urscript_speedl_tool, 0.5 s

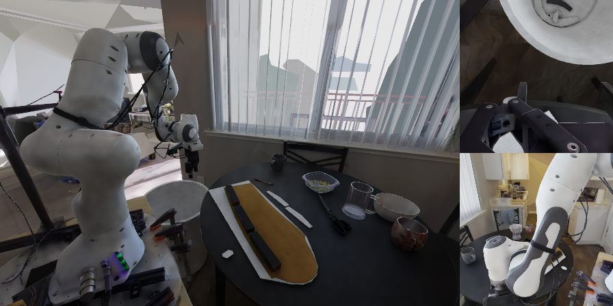R -207 528 929, 0 100 -3, 18 3 98, 77. Camera 627, 0 39 92, 100 0 0

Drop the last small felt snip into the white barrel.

speedl(in_tool([-0.147, -0.254, 0.003, -0.01, 0.00, -0.54]), a=5)
rq_move(32)
